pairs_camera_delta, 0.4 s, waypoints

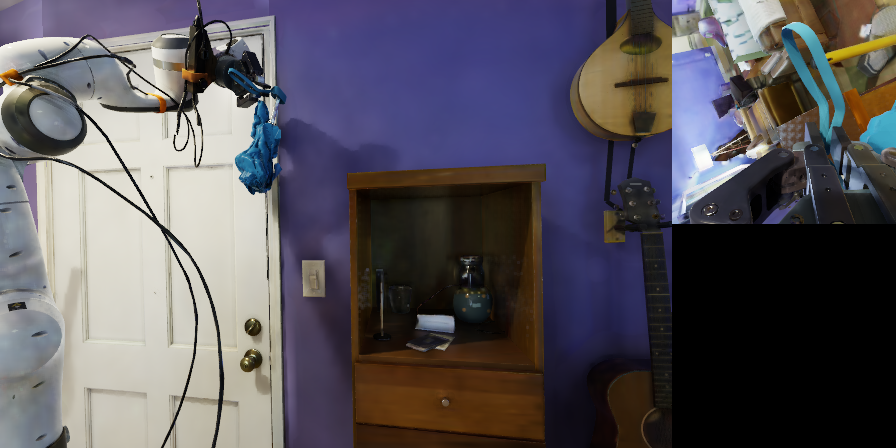R -165 -305 743, 68 51 -53, -26 84 47, 13. Camera -97, -2 -100 -1

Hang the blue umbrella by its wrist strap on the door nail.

position x=-45 y=+33 z=+6 rotation rx=+3.7 ry=+11.8 rz=+0.2 grip=-13
